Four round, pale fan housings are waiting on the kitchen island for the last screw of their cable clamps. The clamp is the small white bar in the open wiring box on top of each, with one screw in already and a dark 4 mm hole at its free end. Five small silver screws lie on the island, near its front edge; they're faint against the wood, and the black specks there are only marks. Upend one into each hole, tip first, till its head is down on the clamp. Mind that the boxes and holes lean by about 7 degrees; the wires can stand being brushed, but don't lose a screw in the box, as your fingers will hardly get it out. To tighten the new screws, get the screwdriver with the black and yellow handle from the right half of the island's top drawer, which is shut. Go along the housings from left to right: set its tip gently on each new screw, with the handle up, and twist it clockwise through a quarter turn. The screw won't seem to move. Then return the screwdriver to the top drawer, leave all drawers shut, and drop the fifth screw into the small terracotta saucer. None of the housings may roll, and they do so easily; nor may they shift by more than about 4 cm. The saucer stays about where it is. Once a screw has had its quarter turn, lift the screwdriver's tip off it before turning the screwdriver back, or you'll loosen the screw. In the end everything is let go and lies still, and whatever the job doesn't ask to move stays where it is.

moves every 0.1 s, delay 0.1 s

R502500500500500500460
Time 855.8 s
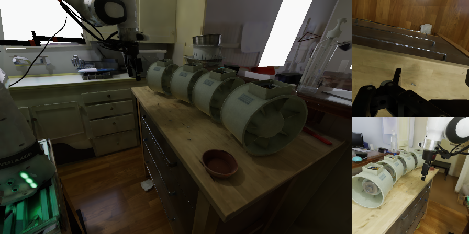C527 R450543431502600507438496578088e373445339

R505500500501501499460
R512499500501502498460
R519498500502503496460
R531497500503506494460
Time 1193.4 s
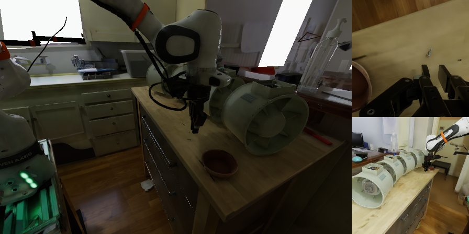C527 R520570361500600500485500599021e413454344

hold
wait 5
R499511500e504502500
R493530500e509505501
R491539500e511506501
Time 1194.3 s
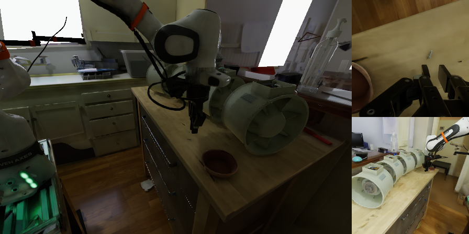C527 R519570361500600500485500599021e413453343

R495534501e511506501
R501523501
R505511502
R508504502
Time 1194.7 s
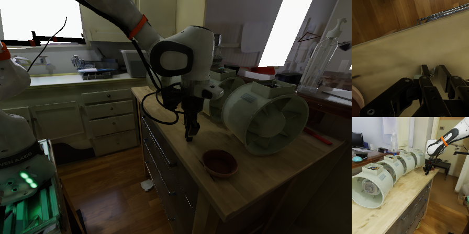C527 R515579360498600500485500599021e414454344

R508503502
R508503502
R506503501
R504504501
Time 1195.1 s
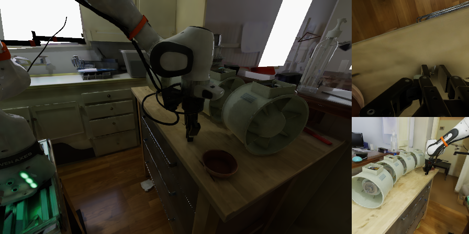C527 R516579361500600500485500599021e414454344

R503503501
R502502500
R502501500
R502501500
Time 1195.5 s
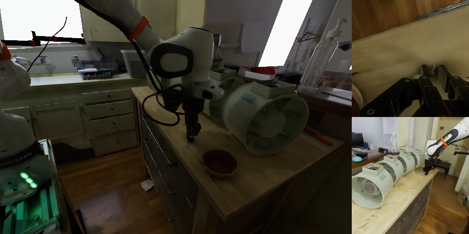C527 R517579361500600500485501599021e415455344

R502501500
R502501500
R502501500
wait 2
R500501500500500501480
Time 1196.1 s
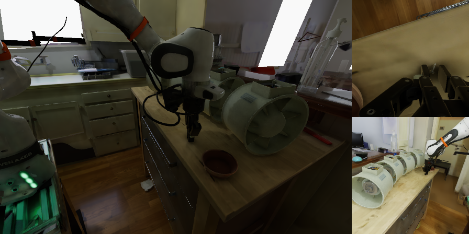C527 R517579361501600500485500599021e415455344

R500501500500500501480
R499500500500500501482
R498500498500500501491
R498500498500500501495
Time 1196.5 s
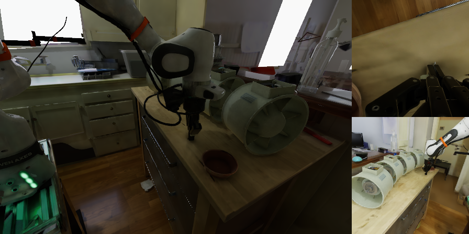C527 R518579361501600500485500599005e415455344

R497500498500500501495
R497500499500500501495
R497500499
R497500499
R497500499
R497500499
R497500499
R497500500
R497500500
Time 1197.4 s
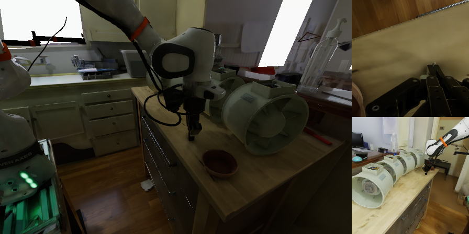C527 R518579361500600500485500599005e415455344

R498500500
R498500500
R498500500
R498500500
R498500500
R498500500
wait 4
R498495500
R499490500
R502481495
R507472492500501499495
